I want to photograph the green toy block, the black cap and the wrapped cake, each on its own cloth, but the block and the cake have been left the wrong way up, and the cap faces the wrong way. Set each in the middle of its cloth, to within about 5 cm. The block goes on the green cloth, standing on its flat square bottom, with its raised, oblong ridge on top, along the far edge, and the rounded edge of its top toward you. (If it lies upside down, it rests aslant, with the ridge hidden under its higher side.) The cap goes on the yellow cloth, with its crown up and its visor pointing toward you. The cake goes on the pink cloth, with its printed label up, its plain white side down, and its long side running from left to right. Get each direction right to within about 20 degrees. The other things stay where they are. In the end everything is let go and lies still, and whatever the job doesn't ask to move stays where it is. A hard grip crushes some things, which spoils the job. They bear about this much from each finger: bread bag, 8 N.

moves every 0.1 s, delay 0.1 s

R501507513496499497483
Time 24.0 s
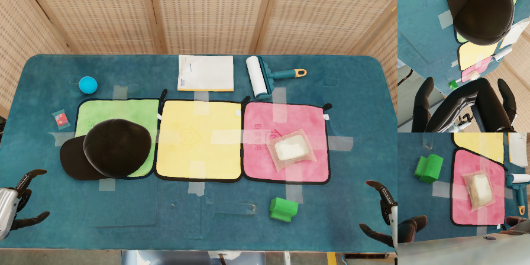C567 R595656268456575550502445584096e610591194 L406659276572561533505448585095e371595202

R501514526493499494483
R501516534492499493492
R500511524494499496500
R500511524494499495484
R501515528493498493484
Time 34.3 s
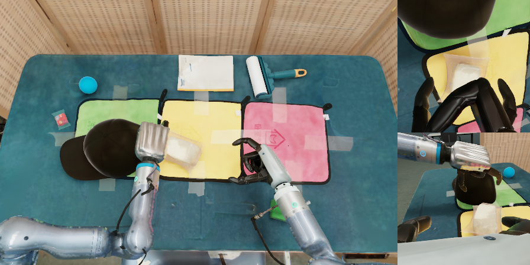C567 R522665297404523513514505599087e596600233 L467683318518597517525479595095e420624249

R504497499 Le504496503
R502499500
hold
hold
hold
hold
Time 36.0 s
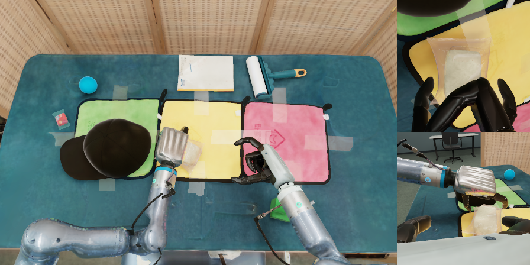C567 R523664297403522512514505599087e597598231 L480694318519597516536478591095e429627249

L503510498
L504508498
L503507499
L502508499e505499501
L502508498e506498502
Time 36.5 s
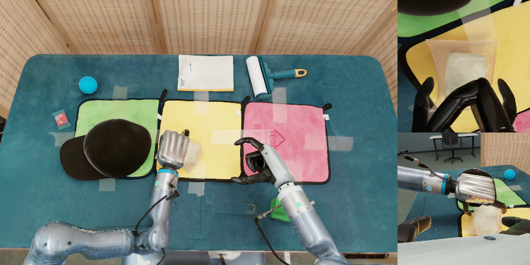C567 R523664297403522512514505599087e597598231 L480699318519597516536478591095e433629247

L502508498
L502509499
L502506499
L502503498
L502501498
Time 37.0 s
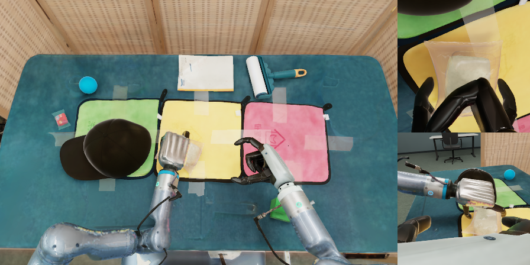C567 R523664297403522512514505599087e597598231 L480702318519597516536478591095e435630247

L502501498499501499479
L502501498499501499479
L500501500500501500492
hold
hold
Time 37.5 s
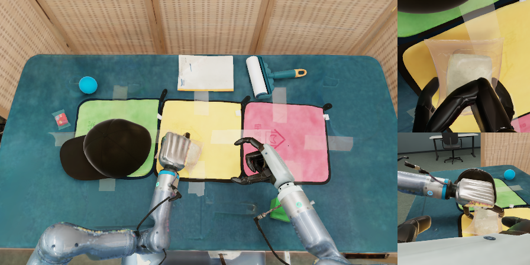C567 R523664297403522512514505599087e597598231 L481702318519597516537478590078e434629248

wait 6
L500485499498499498500
L500470498497499495500
L497460502498498494500
L496475503499498497500
L497478498496497492500
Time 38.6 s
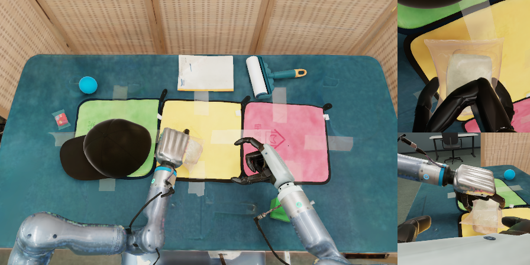C567 R523664297403522512514505599087e597598231 L481692317525596512535480591078e428623251

L497474492493496486500
L494475494493494484500
L493484493492494484500e475487500
L495488492492495483500
L495488492494495483500
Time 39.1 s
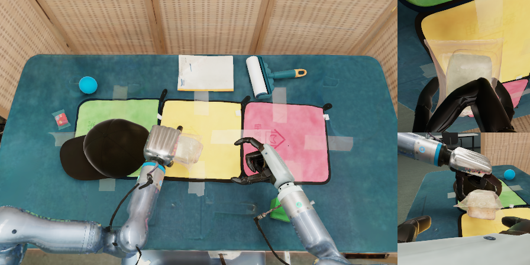C567 R523664297403522512514505599087e597598231 L480683313548588502524484596078e417617252

L496489492494495483500
L496489492494495484500
L495489493495495484500
L496490493495494483500
L496489493496494483500
